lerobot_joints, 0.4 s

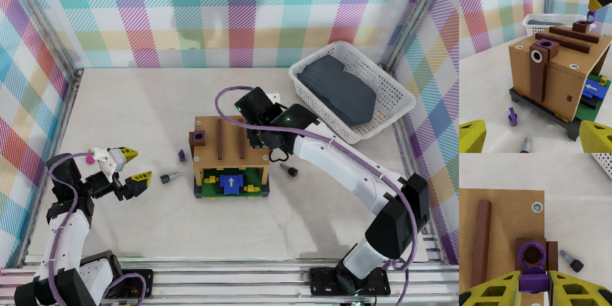R joints 43 92 88 -58 23 34, 327 -91 228, 57 0 -82, 5 -100 3, 18. L joints 18 55 23 0 68 30, 260 226 189, 59 -78 -20, -80 -60 1, 69. Camera -159 -6 967, 50 1 -87, -1 -100 -1
{"right_j1.pos": 42.8, "right_j2.pos": 92.1, "right_j3.pos": 87.6, "right_j4.pos": -57.6, "right_j5.pos": 22.7, "right_j6.pos": 34.1, "right_grip.pos": 19, "left_j1.pos": 18.0, "left_j2.pos": 54.7, "left_j3.pos": 22.7, "left_j4.pos": -0.4, "left_j5.pos": 68.2, "left_j6.pos": 30.4, "left_grip.pos": 74}

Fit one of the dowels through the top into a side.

{"right_j1.pos": 42.6, "right_j2.pos": 92.1, "right_j3.pos": 87.2, "right_j4.pos": -52.9, "right_j5.pos": 25.1, "right_j6.pos": 34.6, "right_grip.pos": 0, "left_j1.pos": 18.0, "left_j2.pos": 54.2, "left_j3.pos": 23.1, "left_j4.pos": -1.3, "left_j5.pos": 68.1, "left_j6.pos": 30.6, "left_grip.pos": 75}
